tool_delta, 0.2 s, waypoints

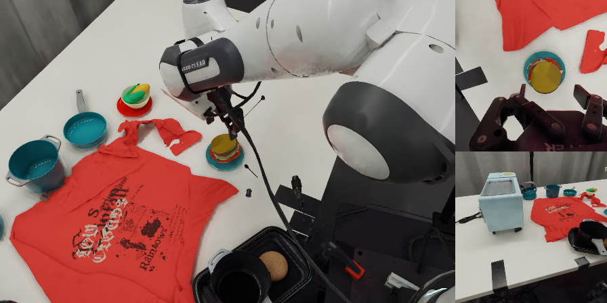R -11 751 594, 10 99 -11, -68 15 72, 80. Camera 847, 0 82 58, 100 0 0

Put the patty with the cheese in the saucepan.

R500499532499500500501
